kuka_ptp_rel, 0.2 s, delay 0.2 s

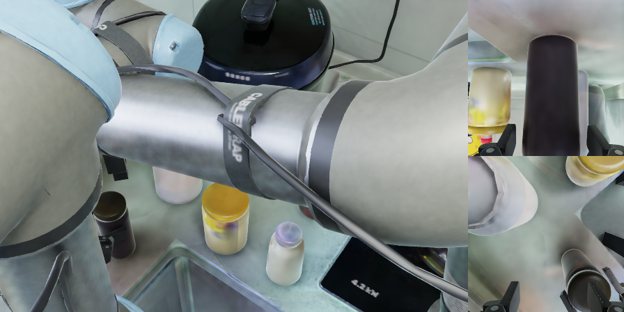R joints -38 -102 -98 -68 90 133, 447 156 177, 1 0 -100, -99 -17 0, 66. L joints -25 -87 -152 -84 29 -34, 393 180 91, 63 -71 -31, 74 67 0, 69. Camera -119 -4 799, 67 -2 -74, -3 -100 0

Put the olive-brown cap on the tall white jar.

R: PTP_REL {A1 -1.10, A2 0.12, A3 0.14, A4 -0.03, A5 1.65, A6 -4.00}
R: GRIP(82.0)
L: PTP_REL {A1 2.23, A2 0.91, A3 0.77, A4 -3.87, A5 1.93, A6 2.61}
L: GRIP(68.5)
